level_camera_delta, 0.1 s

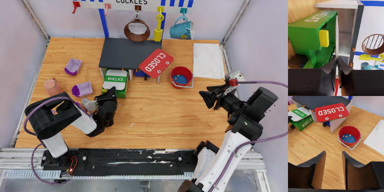R 250 594 332, -53 21 82, 84 0 54, 33. L -146 773 433, -17 19 97, 0 -98 19, 5. Camera 855, 1 89 46, 100 -2 0

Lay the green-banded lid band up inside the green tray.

R500500500500500500501 L496509497498500503495
